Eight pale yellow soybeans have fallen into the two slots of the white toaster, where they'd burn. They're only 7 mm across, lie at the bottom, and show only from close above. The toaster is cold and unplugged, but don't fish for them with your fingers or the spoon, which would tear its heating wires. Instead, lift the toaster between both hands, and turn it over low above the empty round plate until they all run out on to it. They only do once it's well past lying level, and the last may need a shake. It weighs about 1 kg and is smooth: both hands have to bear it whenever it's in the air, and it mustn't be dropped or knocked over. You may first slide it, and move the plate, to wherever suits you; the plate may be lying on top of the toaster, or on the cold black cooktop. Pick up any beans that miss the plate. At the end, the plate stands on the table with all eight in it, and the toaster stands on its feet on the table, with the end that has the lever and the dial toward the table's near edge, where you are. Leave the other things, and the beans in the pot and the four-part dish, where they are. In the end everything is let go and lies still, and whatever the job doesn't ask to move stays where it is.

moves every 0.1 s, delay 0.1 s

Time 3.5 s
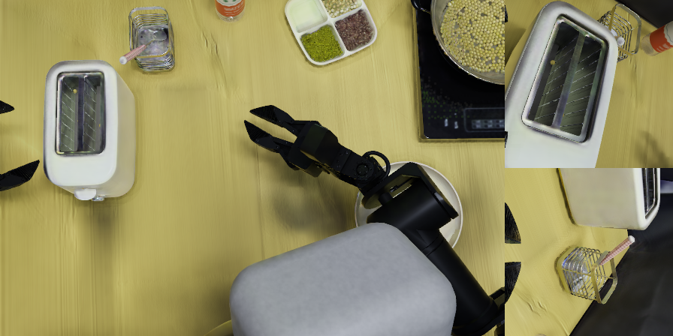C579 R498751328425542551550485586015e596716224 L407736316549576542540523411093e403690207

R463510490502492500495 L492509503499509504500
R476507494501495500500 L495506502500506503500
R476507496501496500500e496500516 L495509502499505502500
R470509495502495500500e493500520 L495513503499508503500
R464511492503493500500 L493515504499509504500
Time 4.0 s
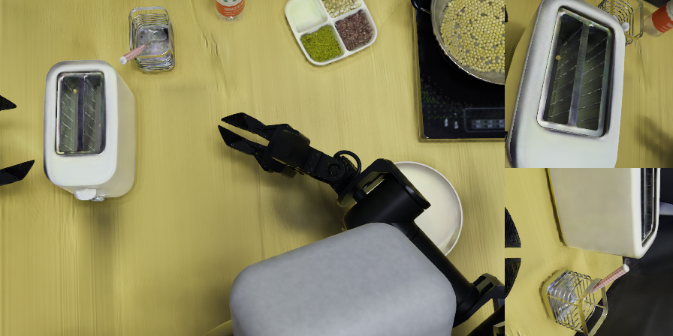C579 R484755325420541545542482589008e591717230 L405740317551579535527524407093e400688212

R477507495501496500500 L495510502499505503500
R477507497501496500492 L498516503499505502500
R470508498502495500492e487499521 L501524505499506502500
R462510495502494500500e483498525 L501530505499506502500
R476506497501496499500 L502519504500504501500
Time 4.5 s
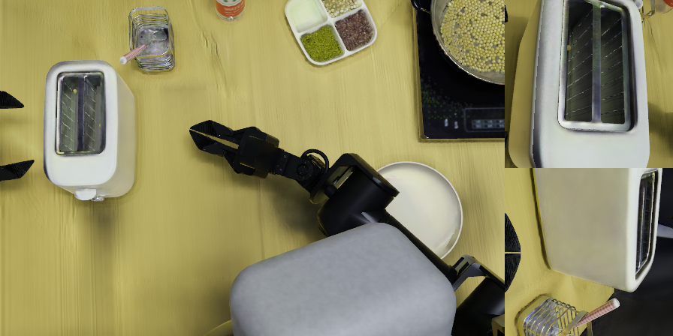C579 R470759324417539539534479592000e585717238 L403748319550582529515525404093e400687221

R477506498501497500500 L502519504499503501500
R475507499501497500500 L502521505500504502500
R473508497501497500500e486496520 L503522504500504501500
R478505499501497500500e491495521 L502518504499503501500
R484505499501497499500 L502514504
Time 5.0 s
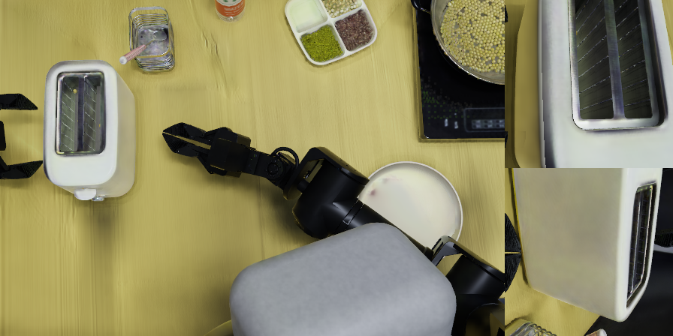C579 R457762323415538536529478593000e578716246 L404759321550583525507524403093e402689228

R487504499 L503510504500502501500
R488503498500498500500 L502509502
R490503499e498495515 L501507502
R492501500e500494516 L501507501500501500500
R494502500 L501506501
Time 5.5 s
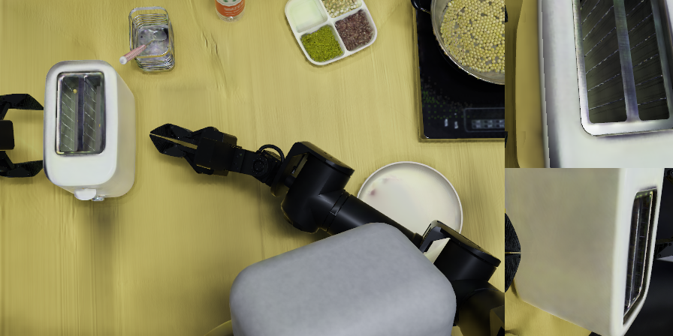C579 R451764323414538534527478594000e575714252 L405763322549584523505524403093e404690232

R494503499501499500500 L501505501
R494502499 L501505501500501500500
R494501499501499500500e499496511 L501505501
R496500499e501496510 L501503502
hold
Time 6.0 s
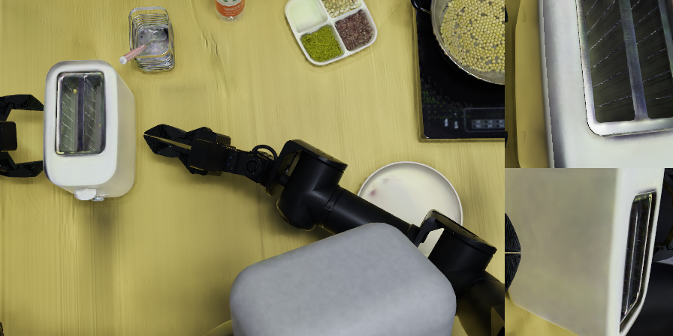C579 R449764323413538533526477594000e574713255 L405766322550584523504524403093e405691234

hold
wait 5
R495501500 L501503500
R490501501 L502506500
R485499500 L504507500
R485498500e490494511 L504507501
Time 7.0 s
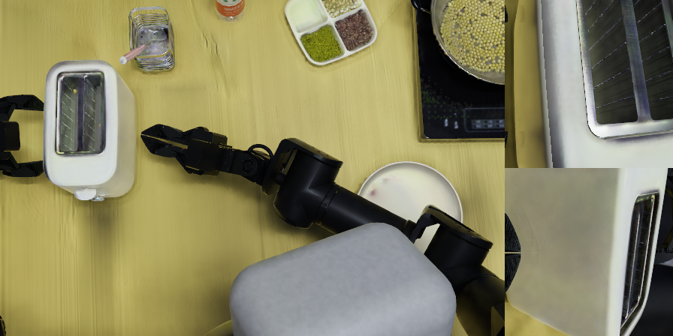C579 R446765323414538533525476594000e572712257 L406767323549584523503524403093e405691235

R489498499e494494512 L504504501
R492499499 L505502500
R494500499 L505500500
R494499499 L505500500
R493494498500499501500 L506498501
